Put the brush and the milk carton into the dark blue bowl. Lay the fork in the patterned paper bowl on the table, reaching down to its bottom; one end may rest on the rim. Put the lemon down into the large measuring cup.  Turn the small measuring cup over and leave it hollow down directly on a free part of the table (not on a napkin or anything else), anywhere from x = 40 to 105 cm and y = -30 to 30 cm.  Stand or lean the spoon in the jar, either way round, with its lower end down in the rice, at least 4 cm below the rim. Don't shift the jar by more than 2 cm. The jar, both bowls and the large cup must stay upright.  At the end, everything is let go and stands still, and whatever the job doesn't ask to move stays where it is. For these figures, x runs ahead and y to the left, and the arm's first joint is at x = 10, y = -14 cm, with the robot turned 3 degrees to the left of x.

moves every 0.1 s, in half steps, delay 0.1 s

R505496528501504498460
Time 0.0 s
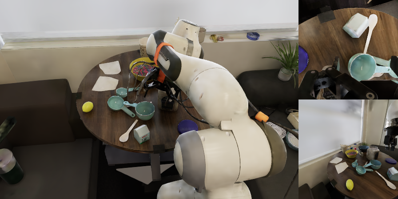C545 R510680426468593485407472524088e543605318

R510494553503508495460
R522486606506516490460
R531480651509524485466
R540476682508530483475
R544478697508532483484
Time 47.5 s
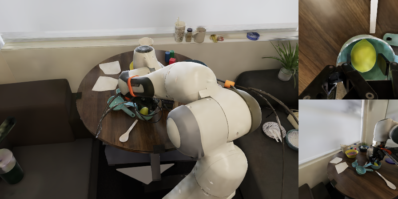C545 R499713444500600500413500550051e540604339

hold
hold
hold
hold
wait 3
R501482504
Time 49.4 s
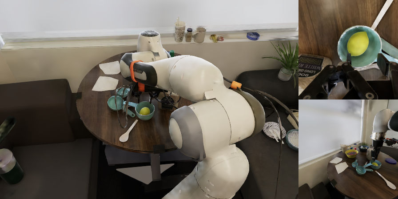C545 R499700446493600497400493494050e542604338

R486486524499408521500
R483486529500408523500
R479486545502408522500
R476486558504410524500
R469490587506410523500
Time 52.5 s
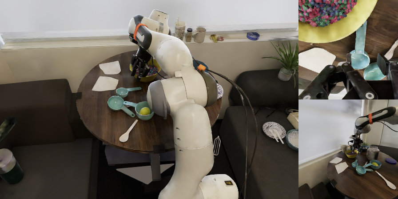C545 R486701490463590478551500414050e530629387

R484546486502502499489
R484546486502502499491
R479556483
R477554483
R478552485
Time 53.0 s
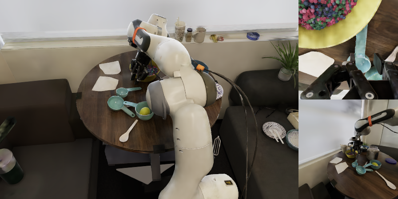C545 R484707489463590477551499414039e529629387

R479546485506502500500
R482540486506502500500
R486528487
R488522487
R491520488
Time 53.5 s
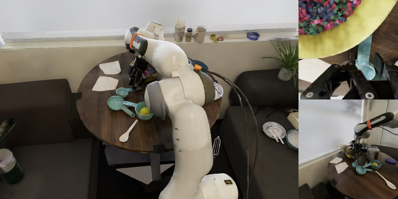C545 R481714487463590478550499414039e528629386

R491520488
R488522487
R488522487
R489516488
R491512490
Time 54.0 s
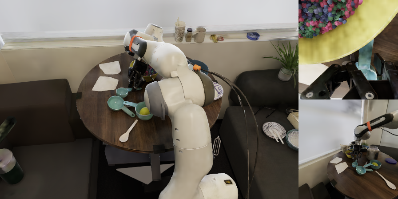C545 R480717487463590478550500414039e527629386

R494508491
R496506491
R496506493
R496506491
R495504489
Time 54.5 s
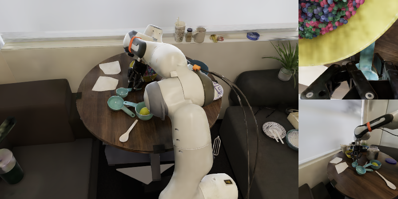C545 R480718487463591479550500413039e527629386

R498500486
R501498489
R502496493
R503498497
hold
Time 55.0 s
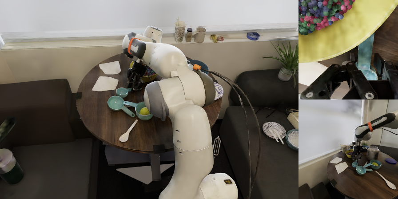C545 R479718485463591480550501413039e527627384

R501502504
R501504504
R501502504
R501502504
R501502504
R501502504
R501502504
R501502504
R501502504500500500461
R501502504500500500461
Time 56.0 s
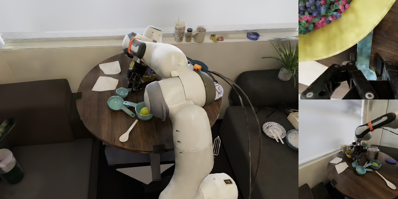C545 R479718485463591480550501413037e527627384

R501502504500500500464
R499502504500500500473
R499502504500500500479
R499502504500500500479
R499502504500500500479
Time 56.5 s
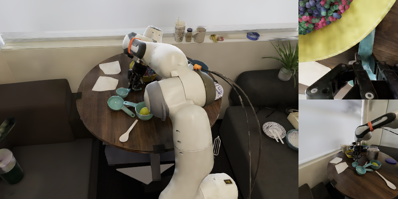C545 R480718485463591480550501413021e527627384

R499502504
R499502504
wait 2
R500488500
R499472498
R497448497503498497490
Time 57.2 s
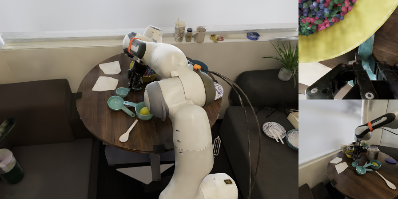C545 R480717486463591481550502413021e527627384

R492424494507496496490
R482414486523492492490
R473412476536488486490
R461424469555484479490
R453440456566480474490
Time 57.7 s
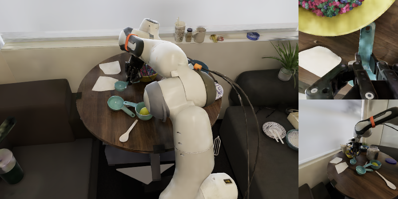C545 R476707490466594492553512416021e527624380

R453456446569478472490
R458466436570476469490
R465474437570478467490
R470478440569480465490
R468482440567482466490
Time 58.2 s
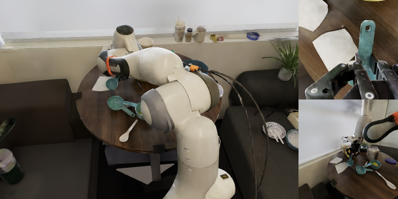C545 R464700489484593532571533438021e525614364

R471484446562484467490
R483486453544490478490
R487486458542490479490
R498484468531494486490
R487482468542494479490
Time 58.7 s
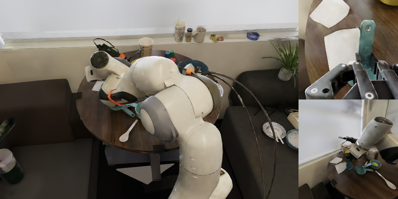C545 R456699485498578562585534460021e524611357

R475482467549492473490
R466480465559492464490
R460482465564494458490
R455482470563496457490
R452484475564498454490
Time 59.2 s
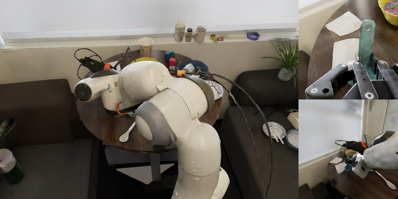C545 R449697481508552585595522477021e519611355

R451484478564500454490
R456486483556500461490
R463486487548502469490
R479484497531502484490
R492480502519502493490
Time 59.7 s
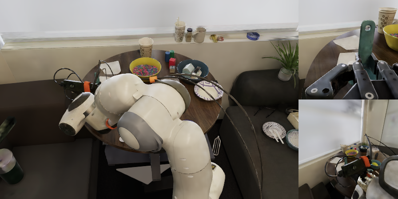C545 R441697477517518597599500483021e508616355

R501476504511500501490
R505474503509500504490
R508476500507500504490
R510478499507502504490
R510484497505502503490
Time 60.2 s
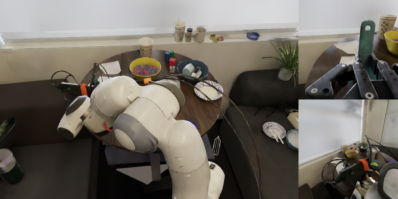C545 R439697478517512598599498483021e505618356

R507486496
R505490495
R502494493
R502498493
R504502493
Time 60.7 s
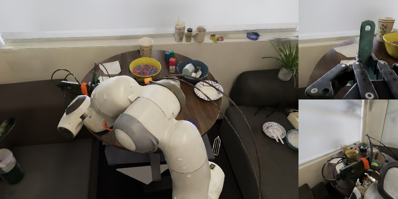C545 R439694478518511598598500482021e505618356

R505504495
R505504497
R503502497
hold
hold
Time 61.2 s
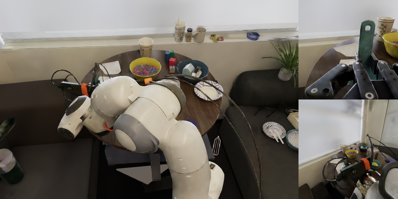C545 R440695478518511598598499482021e505617355

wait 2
R500514500
R501526502498500501490
R501538502
R497546505496500501490
R495546505
R492546508
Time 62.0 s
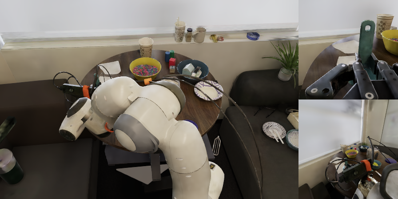C545 R441698477518512598598500482021e505618355

R489536499
R487528489
R482526472492498502490
R482528455488498503490
R483540444480500503490
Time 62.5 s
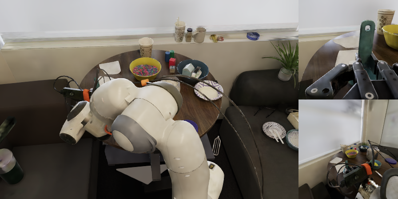C545 R440702475517513598599500483021e504618356

R486552440474500505490
R491552449474500503490
R490560455471500501490
R492566463469498502490
R493570467469498500490
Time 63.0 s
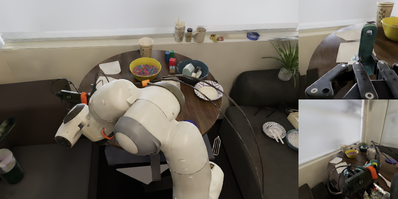C545 R439704468517519597598502482021e505617353

R494572470469498500490
R496570476471498499490
R497572480471498501490
R497574482471498501490
R498576484471498501490
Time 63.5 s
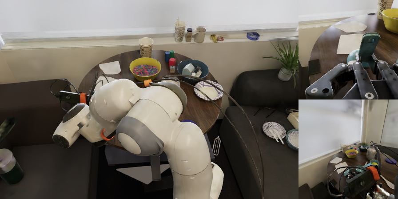C545 R438706464517527595598502482021e507616352

R498576486471498499490
R500568492475500498490
R501556498479500499490
R500546500483500498490
R498542501485500498490
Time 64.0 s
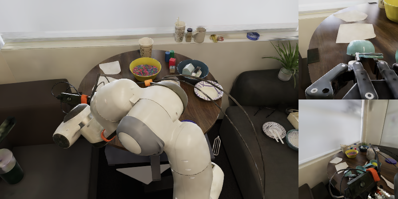C545 R438711462516534593598502482021e507615352

R498538501487500497490
R496538501487500497490
R497534503489500499490
R497524505491500498490
R495516505
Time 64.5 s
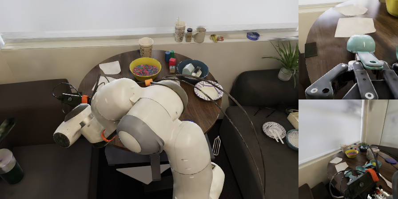C545 R438714461516538591598500482021e507616353

R495516505
R495516505
R495516505
R495516505
R495516505
R495516505
R495516505
R495516505
R495516505
R495516505496500501519
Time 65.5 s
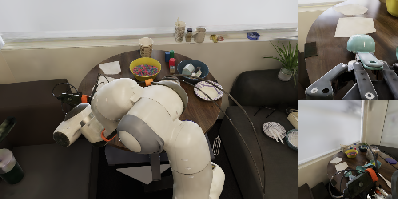C545 R438714461516538591598500483021e507616354

R495516505496500501519
R495516505496500501519
R493506506500500500512
R489490505
R486482504
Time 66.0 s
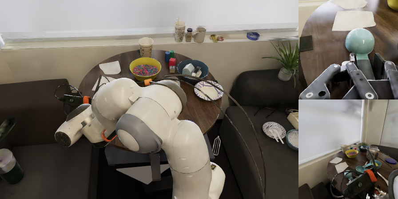C545 R439719462517541590598499482040e506617355

R490482503
R494486502
R499492498
R501494498
R503496497
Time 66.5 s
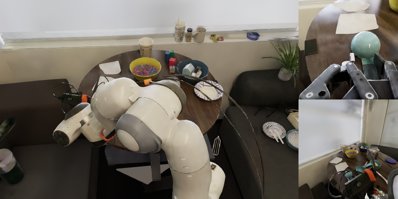C545 R437717462516540590598500483040e506617355

R503496497
R503496497
R504496499
R504482493
R503468489
R506450482496506507500
R508436477487512514500
R517438477477524525500
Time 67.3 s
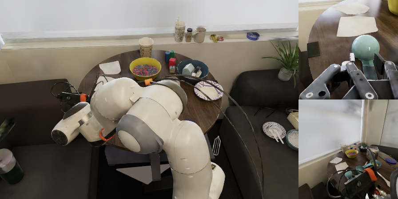C545 R437713461517541590598501481040e507616353

R520444480471532532500
R526460489465544538500
R529472499461554541500
R537482509461562541500
R545486513462568537500
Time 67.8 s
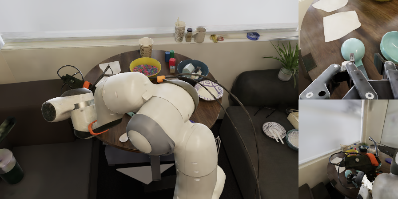C545 R442704458528561574588514455040e513612351

R564490523467572531500
R580494529468576527500
R599504538470580520500
R614510547473582515500
R615516551475586509500
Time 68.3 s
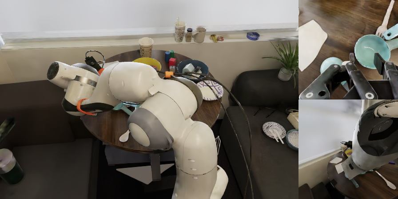C545 R458701460542581541554514417040e515613355

R608520550480588501500
R593522546484590494500
R582524545486592487500
R571526543489590480500
R568526546491590473500
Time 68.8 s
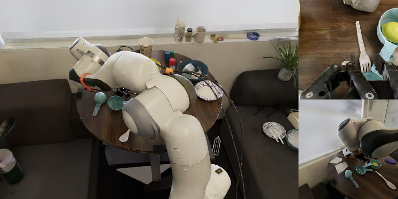C545 R481703464556583502504499400040e511621368

R553524546495576472500
R538524544497562474500
R516518537501540481500
R499512529505524488500
R491504521507514494500
